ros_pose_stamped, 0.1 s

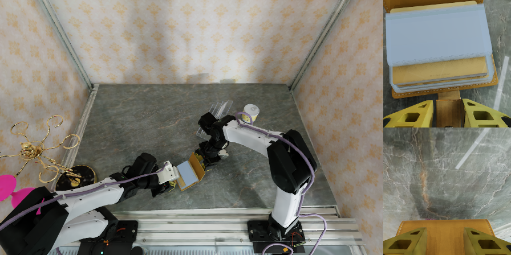R 239 -31 52, -24 38 -89, -88 -48 3, 29. L 178 84 27, 24 -65 -72, -94 -35 -1, 20. Camera -100 21 829, 56 -2 -83, 0 -100 2
right_pose: {position: {x: 0.2392, y: -0.0311, z: 0.0518}, orientation: {x: -0.835, y: 0.500, z: 0.205, w: 0.104}}
right_gripper: {position: 0.0289}
left_pose: {position: {x: 0.1780, y: 0.0840, z: 0.0274}, orientation: {x: 0.759, y: -0.531, z: 0.310, w: 0.213}}
left_gripper: {position: 0.0199}

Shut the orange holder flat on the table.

right_pose: {position: {x: 0.2316, y: -0.0053, z: 0.0515}, orientation: {x: -0.836, y: 0.499, z: 0.200, w: 0.112}}
right_gripper: {position: 0.0300}
left_pose: {position: {x: 0.1753, y: 0.0965, z: 0.0134}, orientation: {x: 0.781, y: -0.528, z: 0.275, w: 0.189}}
left_gripper: {position: 0.0090}
